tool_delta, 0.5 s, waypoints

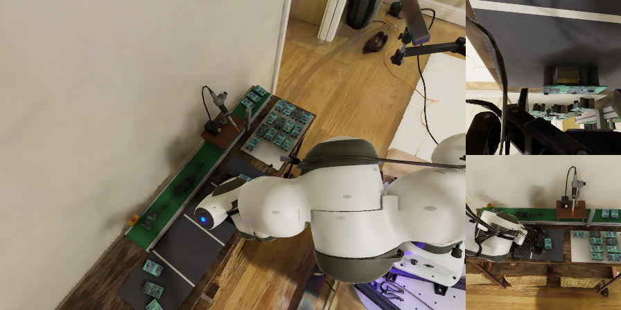R 51 959 462, 39 64 67, -87 1 50, 88. Camera 993, 0 86 51, 100 0 0

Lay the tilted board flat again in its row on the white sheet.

R506500503500565500501
